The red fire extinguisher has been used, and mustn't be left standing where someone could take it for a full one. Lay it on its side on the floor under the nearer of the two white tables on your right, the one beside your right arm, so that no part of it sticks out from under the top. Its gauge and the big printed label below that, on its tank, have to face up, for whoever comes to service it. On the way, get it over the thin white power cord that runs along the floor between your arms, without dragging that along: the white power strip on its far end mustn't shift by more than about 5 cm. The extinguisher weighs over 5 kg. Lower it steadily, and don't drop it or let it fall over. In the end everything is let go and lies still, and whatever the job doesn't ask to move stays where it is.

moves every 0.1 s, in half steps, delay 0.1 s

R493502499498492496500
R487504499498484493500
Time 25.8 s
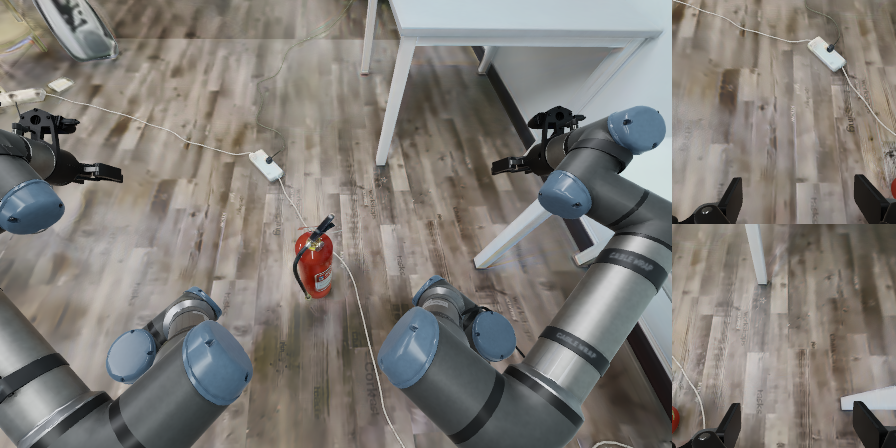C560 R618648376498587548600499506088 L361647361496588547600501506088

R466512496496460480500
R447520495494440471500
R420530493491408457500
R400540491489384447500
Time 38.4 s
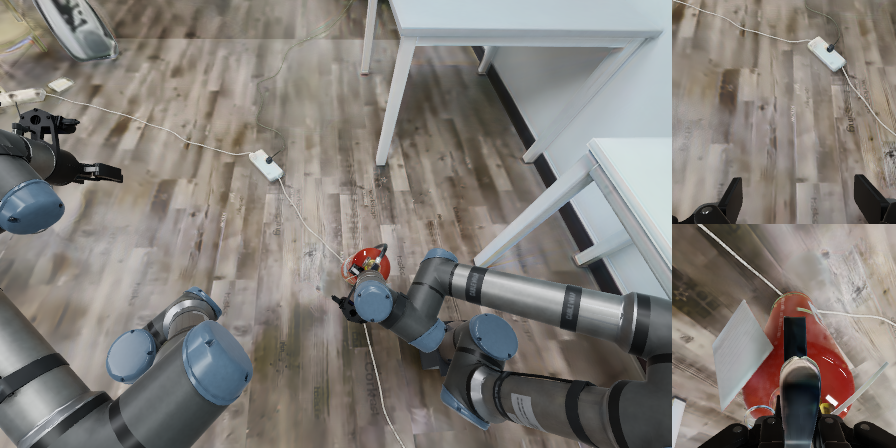C560 R532714326513586549420480556021 L361647361496588547600501506087

R526492516498568523490
R526492519498568523490
R529490518498568523490
R528490520500568521490
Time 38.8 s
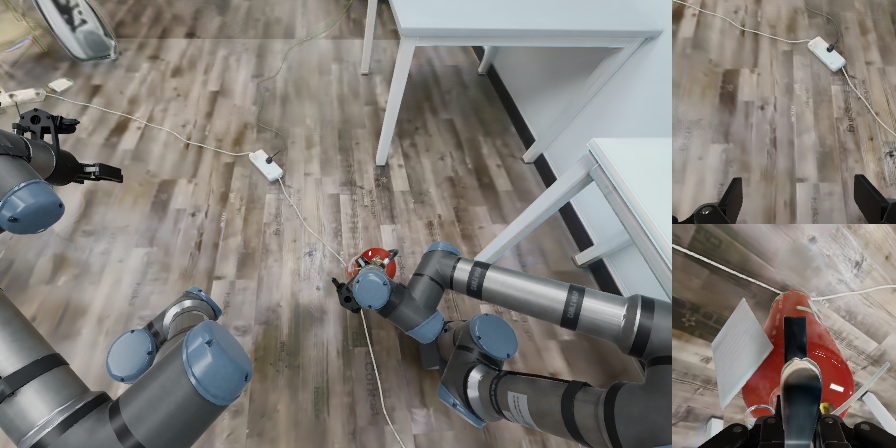C560 R535713328518588544441474576021 L361647361496588547600501506087

R528488520500568521490
R529488521500566521490
R524490522500568521490
R518492522499568518490
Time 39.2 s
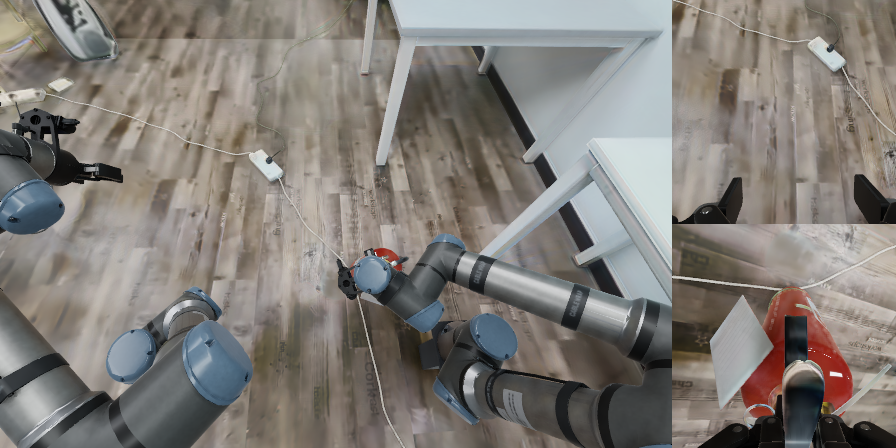C560 R539713330522590537467471590021 L361647361496588547600501506087

R504494522499568516490
R491496522501570511490
R478498524502568507490
R470500524502568504490
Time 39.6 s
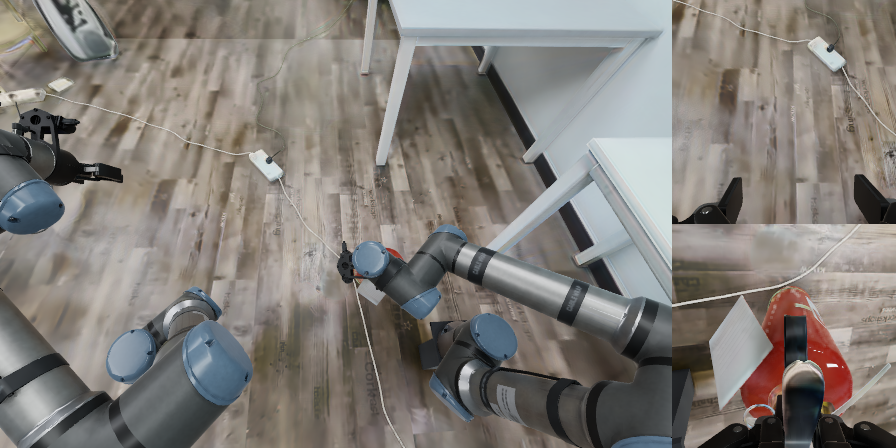C560 R540712332526592530495470595021 L361647361496588547600501506087

R474500520500554503490
R466500526501566501490
R463500529500570500490
R471500523500556500490
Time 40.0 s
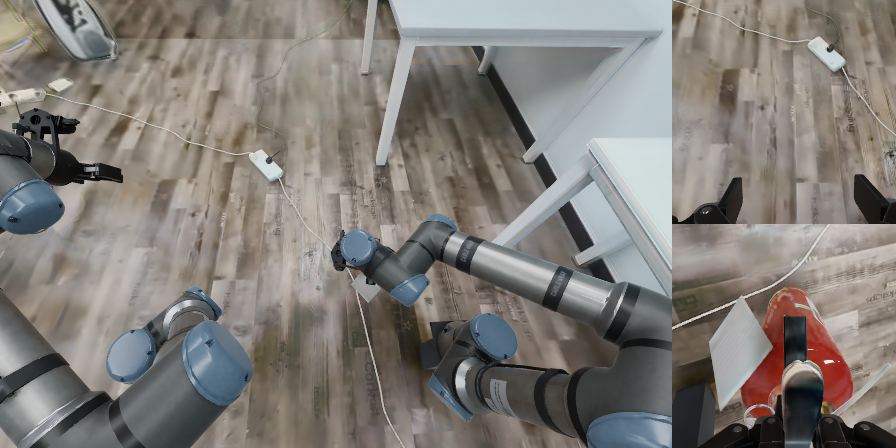C560 R538712334529592526512470595021 L361647361496588547600501506087

R466500529500564500490
R458500537500580500490
R463500534500568500490
R469502534501564499490
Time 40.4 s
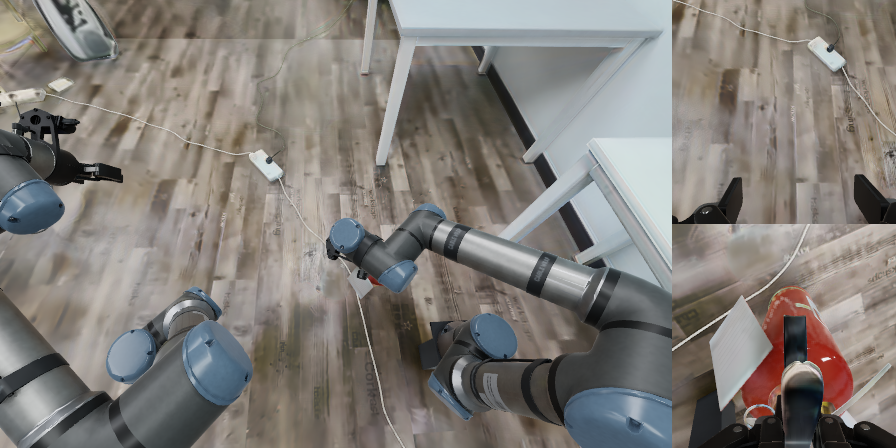C560 R535712336533592520530470591021 L361647361496588547600501506087

R473500532501560499490
R480500528500548500490
R482500529500550500490
R482498532500552500490
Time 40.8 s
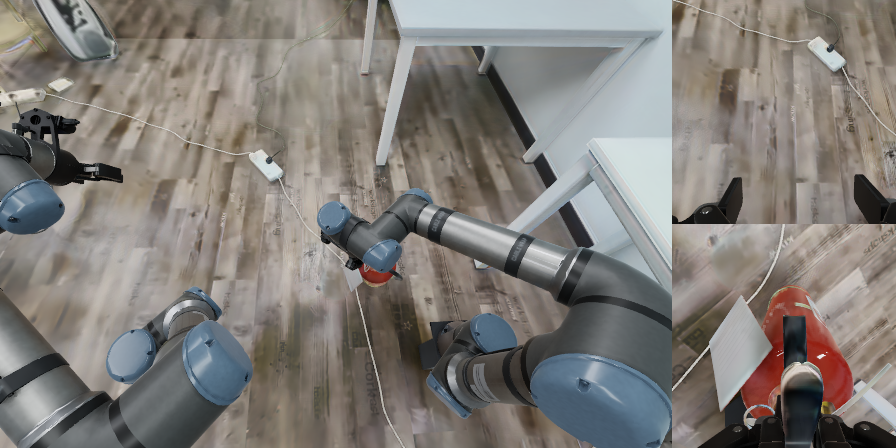C560 R531712340537592511552470580021 L361647361496588547600501506087

R483498533500552500490
R476500535501558499490
R468500541503572497490
R469500540503568497490
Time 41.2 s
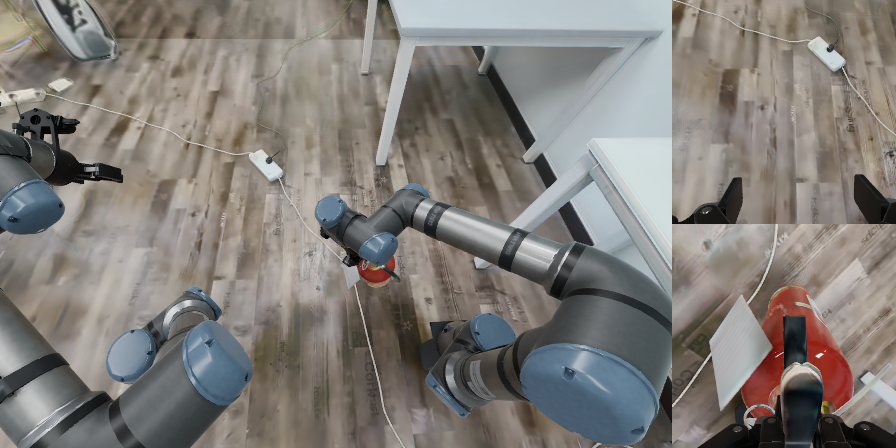C560 R530712341538592507559470575021 L361647361496588547600501506087

R460502547504584496490
R456502546505580494490
R462502536504564493490
R463504529504552493490
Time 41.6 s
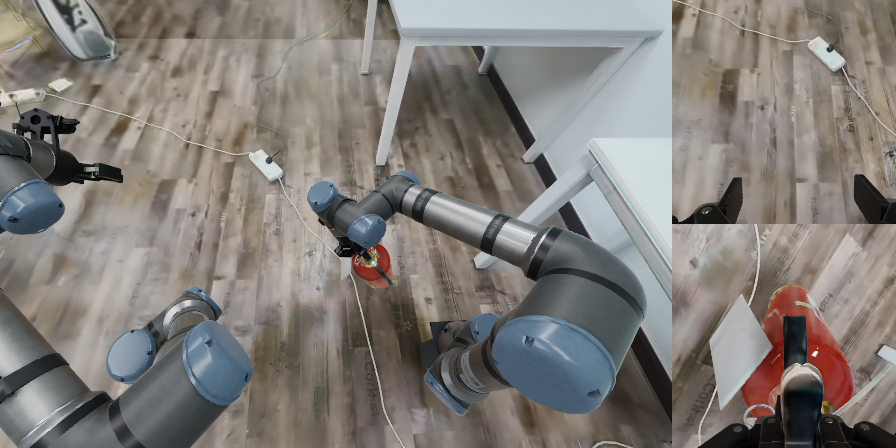C560 R526713346540592497577468555021 L361647361496588547600501506087

R462506525505546491490
R462506525505544491490
R464506522505540491490
R463506523504538490490
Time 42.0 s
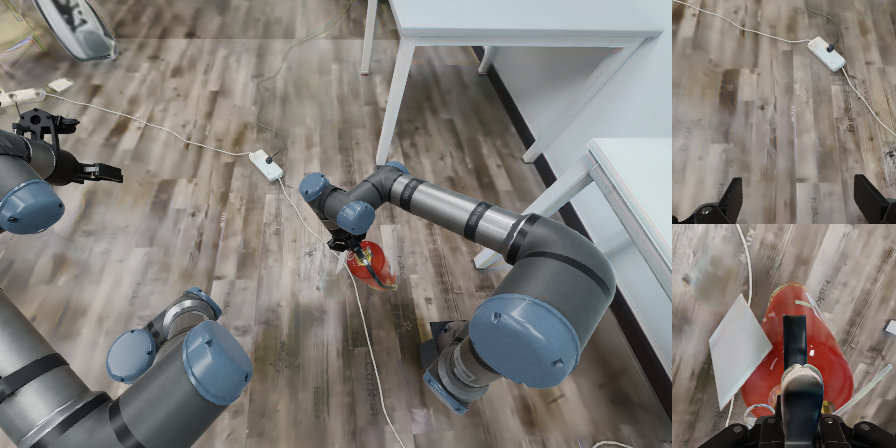C560 R522713348541591491584465541021 L361647361496588547600501506087

R453508528505544488490
R452510529505542488490
R456510528505538488490
R463508523504530490490
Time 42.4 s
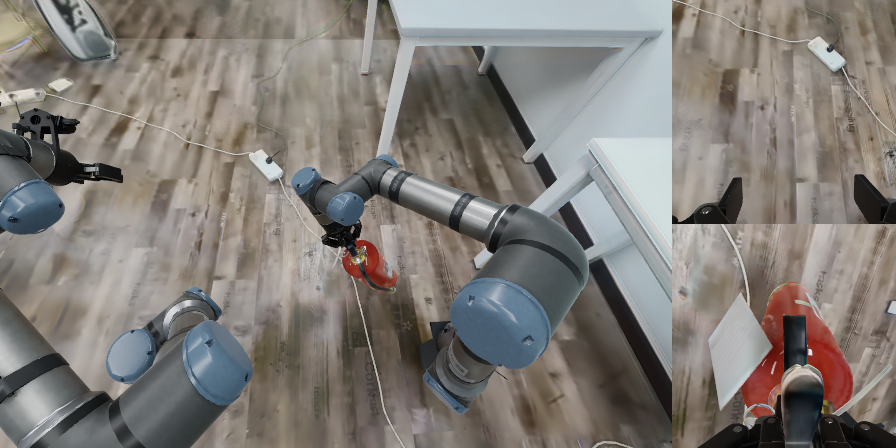C560 R518714350543589487588462529021 L361647361496588547600501506087

R455512526505532488490
R455512526504528487490
R457512523502524489490
R457512523502522489490
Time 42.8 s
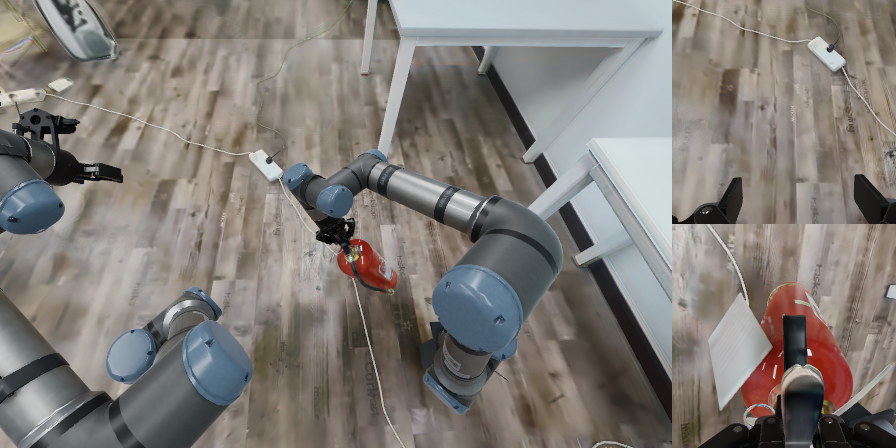C560 R513716353545587482589457517021 L361647361496588547600501506087

R459512522502522489490
R460512520502520489490
R461514519502518489490
R460516518502514489490
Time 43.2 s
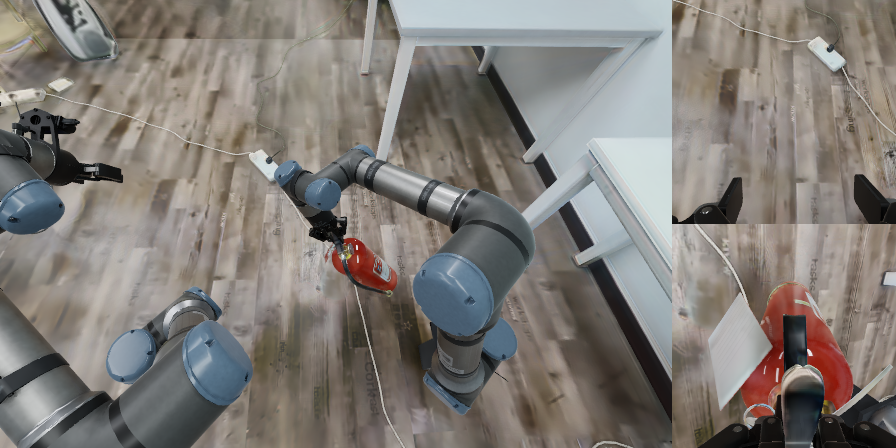C560 R508718355548585479588453509021 L361647361496588547600501506087

R460518518502512489490
R460518515502510489490
R462518515501510490490
R465514512499508489490
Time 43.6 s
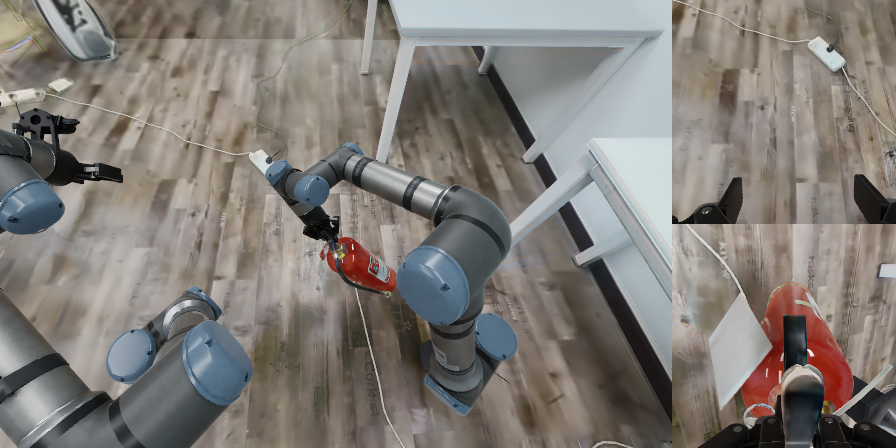C560 R504720357550583477586449503021 L361647361496588547600501506087

R471512511500508492490
R472510510500506492490
R475510507500504492490
R478508507500502492490
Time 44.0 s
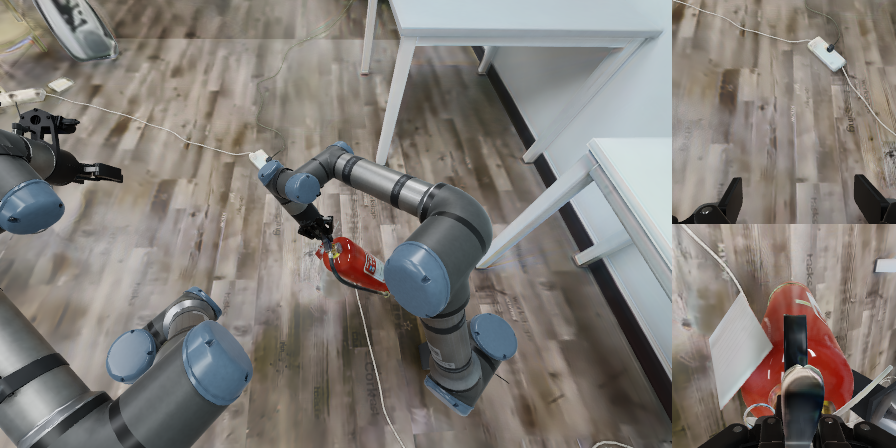C560 R500722358552582475584446501021 L361647361496588547600501506087

R479508505501502493490
R482508505501502493490
R485508505
R485508505
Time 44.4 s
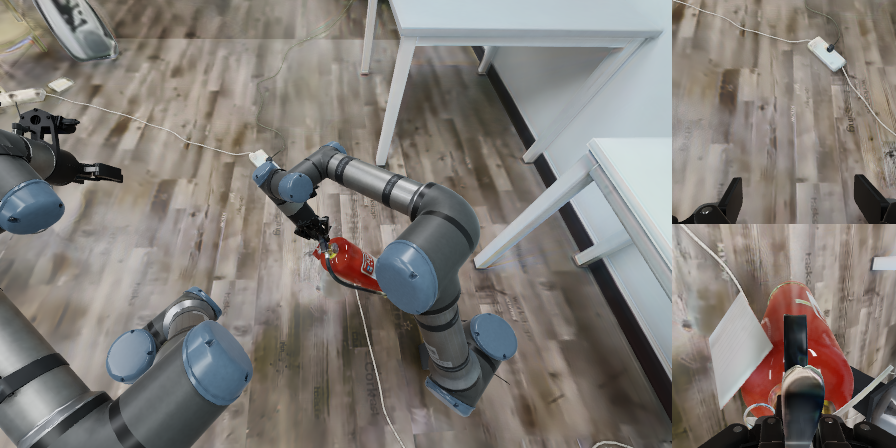C560 R497723359555580474582443500021 L361647361496588547600501506087

R487508505501500496490
R487506505
R489506503500500494490
R492504503
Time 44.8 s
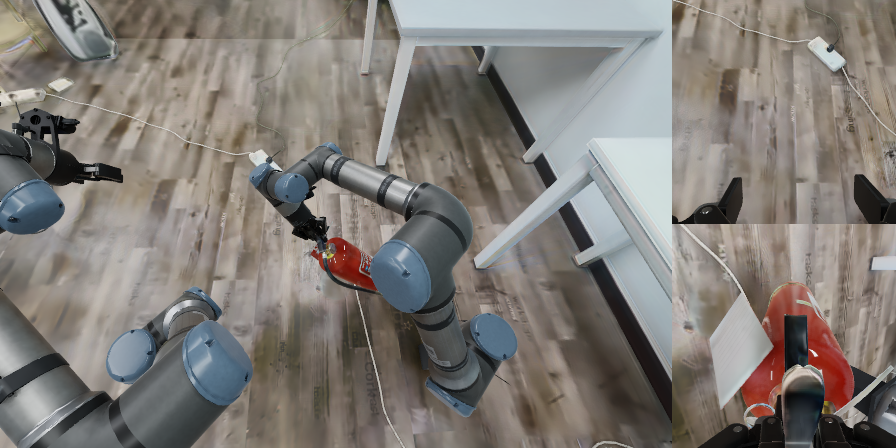C560 R495724359556579474582442500021 L361647361496588547600501506087

R492504503
R494502503
R494502503
R494502503
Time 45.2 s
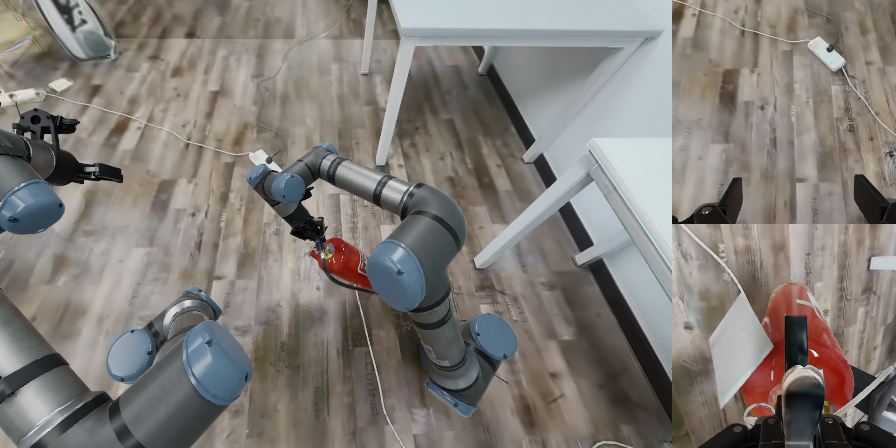C560 R494725359557578474581441500021 L361647361496588547600501506087

R494502503500500497490
R494502503
R494502503
R494500503501500496490
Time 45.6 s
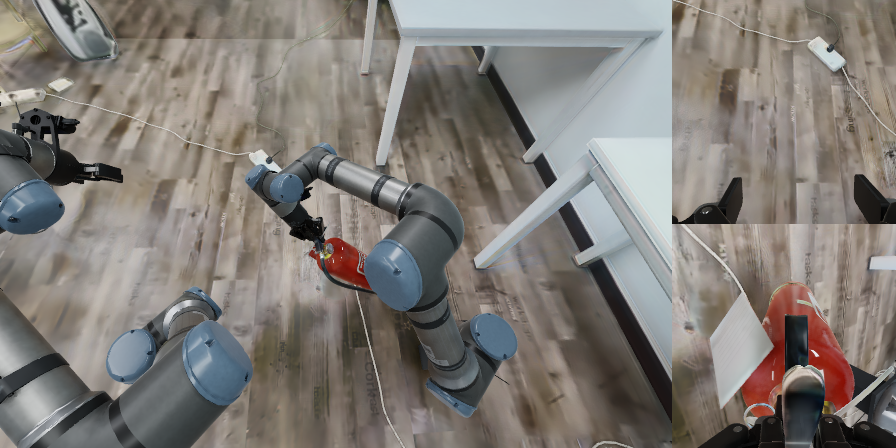C560 R493726359557578474581441500021 L361647361496588547600501506087

R494500503
R494500503
R494502503
R497500503
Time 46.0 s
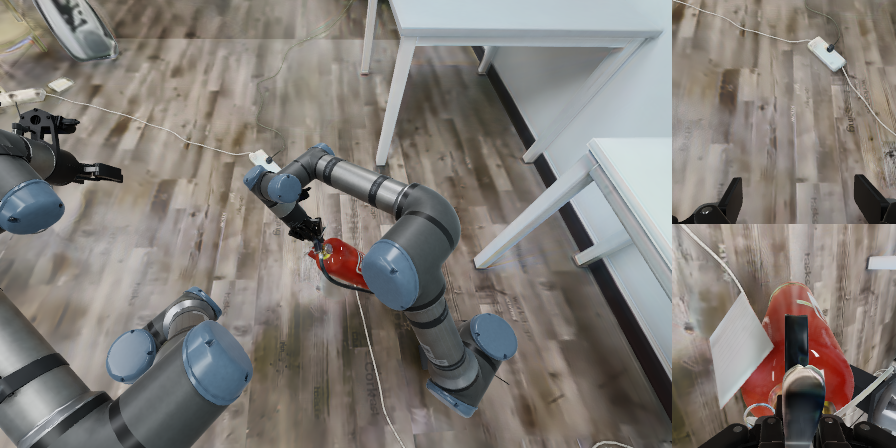C560 R492726360558577474580440499021 L361647361496588547600501506087

R499502504
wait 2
R500500500
hold
R497498500
hold
R496498502
R493498502
R493496502
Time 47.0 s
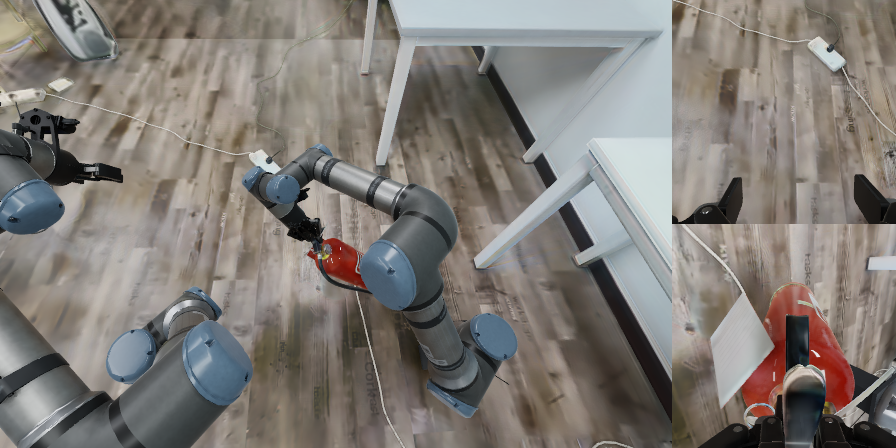C560 R491727360558577474580439499021 L361647361496588547600501506087

R493496502
R496496502
R496494502
R497494503
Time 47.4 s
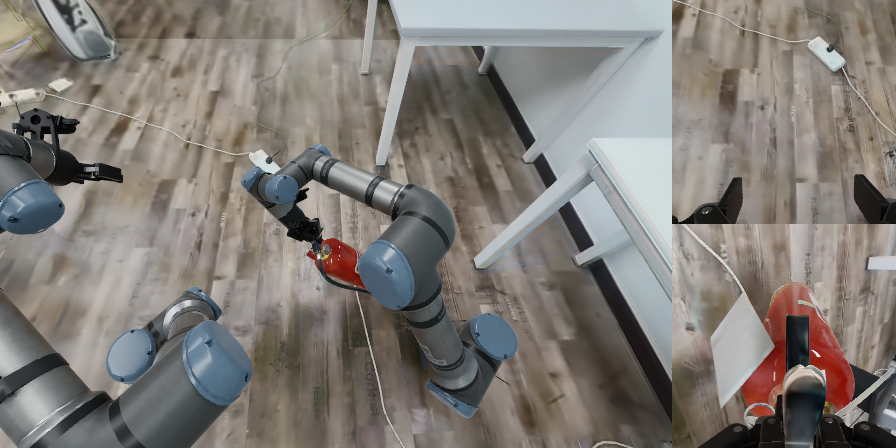C560 R491727360559577474579439499021 L361647361496588547600501506087

R499494501
R499494501
R499494501
R499494501
R499496501
R499496501
R499496501
R499498507
R501502511501502499490
R503508524504502496490
R506514532505502491490
R509518541505504488490
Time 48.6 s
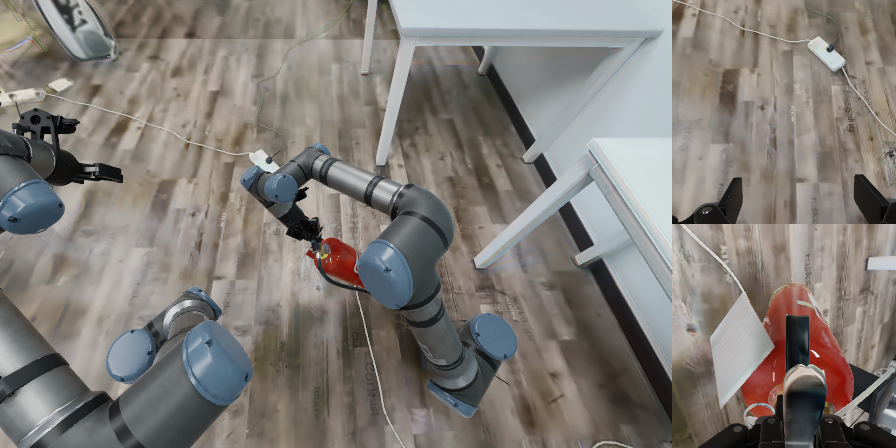C560 R490727361559577474579439499021 L361647361496588547600501506087

R511520545506504487490
R511522545505504486490
R512530538503502484490
R511534532502502483490
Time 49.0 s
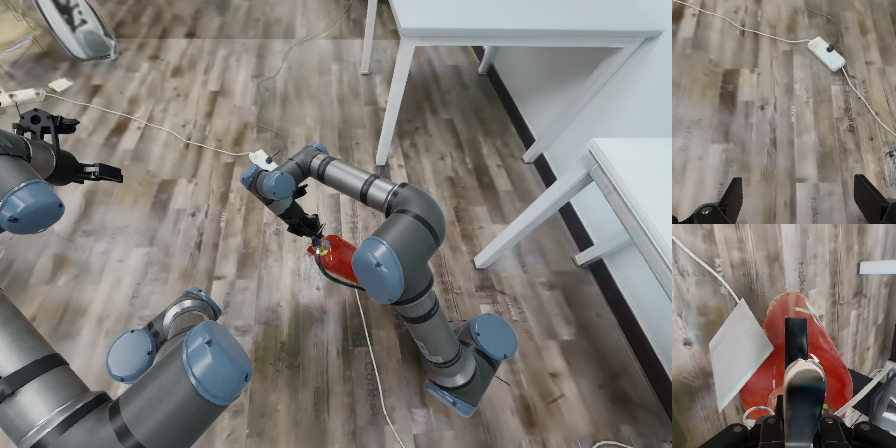C560 R491729366562575475576435496021 L361647361496588547600501506087

R514540526502502480490
R515546522500502479490
R514546521500502479490
R516548515499500480490
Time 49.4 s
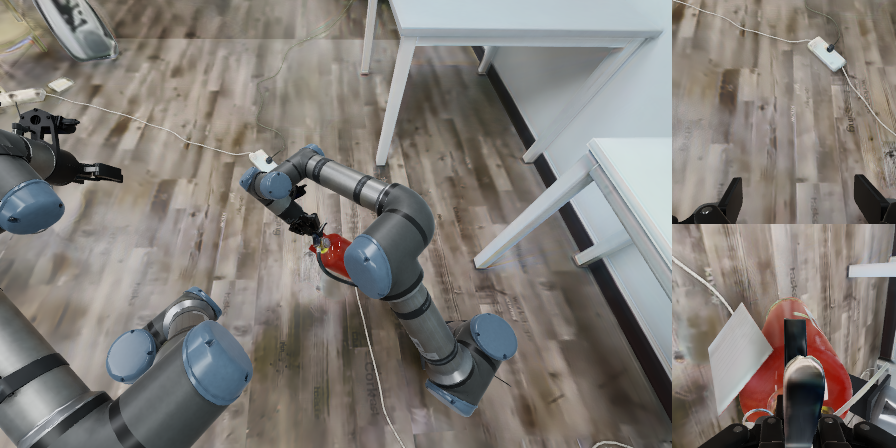C560 R491732369566571476572431495021 L361647361496588547600501506087

R519548509499500480490
R522554509499500477490
R526558504499500477490
R529566504499500475490
